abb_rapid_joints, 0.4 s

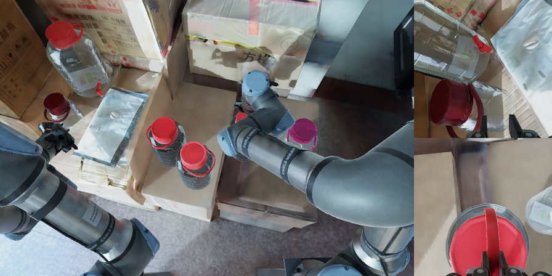R joints -59 -113 -110 -39 78 52, 602 -166 912, 24 -10 -97, -37 -93 1, 13. L joints -38 -123 -132 27 55 94, 565 570 908, 79 8 -61, -49 -53 -70, 28. Camera 60 6 1832, 43 0 -90, -3 -100 -2
T_ROB_R: MoveAbsJ [-58.6,-112.5,-110.1,-38.8,78.0,51.6], vmax, fine, tool0;
T_ROB_R: g_MoveTo 12.9;
T_ROB_L: MoveAbsJ [-37.5,-123.3,-132.2,27.4,55.0,94.0], vmax, fine, tool0;
T_ROB_L: g_MoveTo 27.8;

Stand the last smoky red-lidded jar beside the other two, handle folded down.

T_ROB_R: MoveAbsJ [-54.1,-119.1,-98.6,-40.5,81.4,35.7], vmax, fine, tool0;
T_ROB_R: g_MoveTo 0.0;
T_ROB_L: g_MoveTo 28.2;
